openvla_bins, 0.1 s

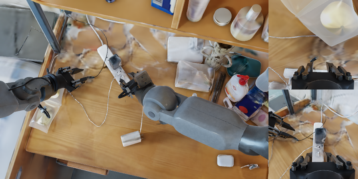R -33 -44 1300, -36 -26 89, 81 -57 16, 35. L -189 -58 1377, 55 -23 80, -63 -74 22, 38. Camera 1332, 0 -28 -96

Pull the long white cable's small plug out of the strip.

128 128 128 128 128 128 96 128 128 128 128 128 128 117
